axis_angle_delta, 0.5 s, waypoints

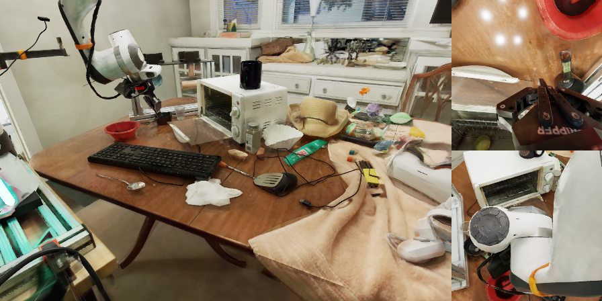R 574 243 81, 30 -4 -95, 16 99 1, 0. Camera 11 -654 417, 66 60 -46, 66 -75 -3

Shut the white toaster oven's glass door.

position: -1.0 -2.2 -4.6; rotation: -0.18 -0.48 -0.86 10.8; gripper: 0.0
